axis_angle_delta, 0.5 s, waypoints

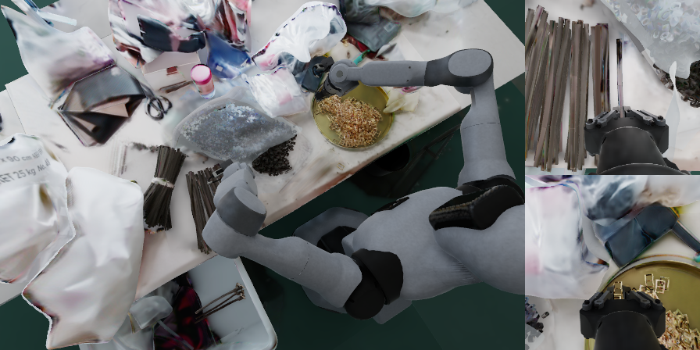R 603 -174 14, 21 -2 -98, -4 -100 1, 18. L 409 309 11, 0 -1 -100, 5 -100 1, 8. Camera 192 348 1218, 20 -12 -97, -51 -86 0

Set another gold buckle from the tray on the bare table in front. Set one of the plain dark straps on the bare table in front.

right position: -1.1 0.5 6.0; rotation: 0.03 0.39 0.92 0.9; gripper: 0.0
left position: -6.1 -1.2 8.1; rotation: -0.01 -0.69 -0.72 7.6; gripper: 0.0
